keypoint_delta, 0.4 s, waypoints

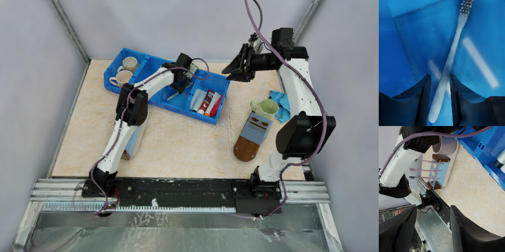R 153 554 541, -82 45 36, 53 84 14, 44. L -40 849 702, 13 86 49, 80 20 -56, 24. Camera 874, 2 87 49, 100 -2 0

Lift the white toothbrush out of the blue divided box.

R500500500498496499502504501 L499503499492500502507503493
